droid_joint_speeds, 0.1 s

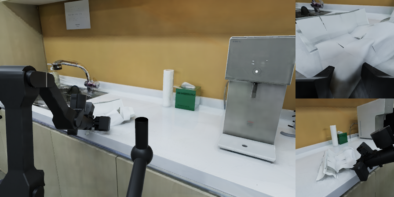R joints 28 102 43 33 2 1, 419 211 14, 81 38 -44, 42 -91 0, 36. Camera -128 -426 381, 81 51 -29, 54 -84 0

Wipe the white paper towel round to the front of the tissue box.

[-0.13, -0.09, -0.08, -0.02, -0.04, -0.04, 0.58]
